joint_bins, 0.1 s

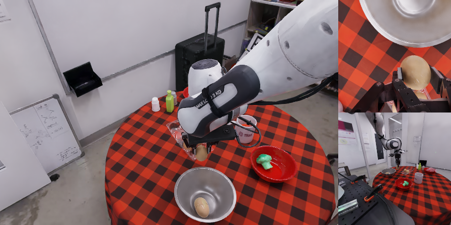R joints 32 48 -27 -103 31 143 27, 635 66 127, -1 -2 -100, 63 77 -3, 44. Camera 302 505 750, 58 -51 -63, -69 -72 -4

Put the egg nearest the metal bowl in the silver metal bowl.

134 123 127 119 130 132 135 10
